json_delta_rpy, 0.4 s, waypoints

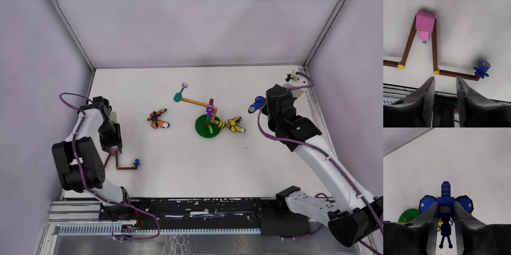R 327 -244 281, 88 -24 -41, -36 -89 -27, 20. L 232 358 77, -2 3 -100, 26 -97 -3, 27. Camera -150 17 968, 48 2 -88, -1 -100 -3

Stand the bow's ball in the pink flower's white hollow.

{"right": {"position": {"x": 0.1, "y": 0.0, "z": -0.2}, "grip": 0.00}, "left": {"position": {"x": -24.2, "y": 12.8, "z": 8.7}, "rotation": {"roll": -2.1, "pitch": 3.7, "yaw": -2.0}, "grip": 0.32}}
